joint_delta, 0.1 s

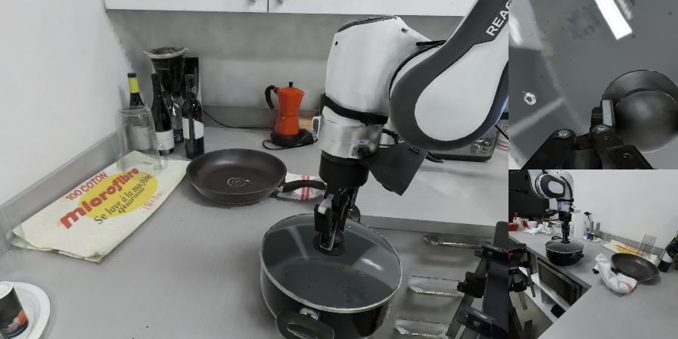R joints -1 10 13 -149 -8 159 19, 428 105 152, 0 0 -100, -2 100 0, 47. Camera 269 539 502, 54 -71 -45, -79 -62 2

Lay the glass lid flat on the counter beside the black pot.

R496472507494521479495460
